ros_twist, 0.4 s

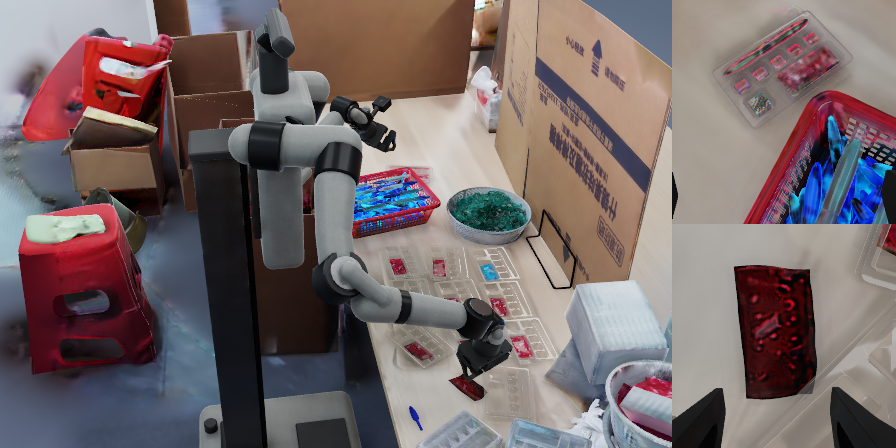R 414 -335 68, -7 18 -98, 90 43 2, 47. L 370 501 188, 54 46 -71, 65 -76 -1, 89. Base. Camera -71 -1483 1283, 13 82 -56, 99 -15 0

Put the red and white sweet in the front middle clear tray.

right_twist: {linear: {x: -0.002, y: 0.002, z: -0.032}, angular: {x: -0.04, y: 0.01, z: 0.07}}
right_gripper: {position: 0.048}
left_twist: {linear: {x: 0.000, y: 0.000, z: 0.000}, angular: {x: 0.00, y: 0.00, z: 0.00}}
left_gripper: {position: 0.089}
cmd_vel: {linear: {x: 0.000, y: 0.000}, angular: {z: 0.000}}
